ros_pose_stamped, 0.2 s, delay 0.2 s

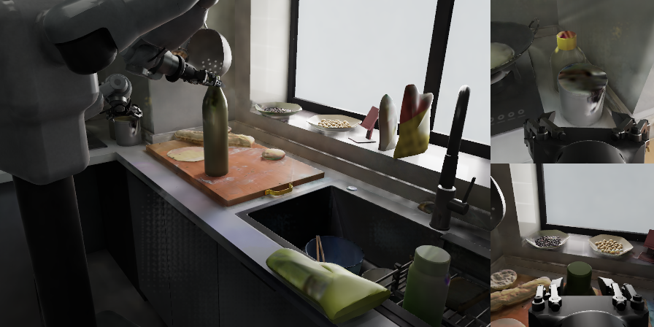R 546 -104 325, 91 -11 -41, -10 -99 4, 54. L 566 388 131, 54 61 -58, 75 -66 0, 89. Camera -490 -921 553, 77 53 -35, 56 -83 0
right_pose: {position: {x: 0.5464, y: -0.1035, z: 0.3249}, orientation: {x: 0.838, y: -0.032, z: 0.543, w: 0.045}}
right_gripper: {position: 0.0544}
left_pose: {position: {x: 0.5658, y: 0.3884, z: 0.1310}, orientation: {x: -0.809, y: -0.365, z: -0.421, w: 0.188}}
left_gripper: {position: 0.0894}

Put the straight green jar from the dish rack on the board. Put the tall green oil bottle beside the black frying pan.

right_pose: {position: {x: 0.5467, y: -0.0992, z: 0.3283}, orientation: {x: 0.835, y: -0.030, z: 0.547, w: 0.040}}
right_gripper: {position: 0.0643}
left_pose: {position: {x: 0.5657, y: 0.3884, z: 0.1308}, orientation: {x: -0.809, y: -0.365, z: -0.421, w: 0.188}}
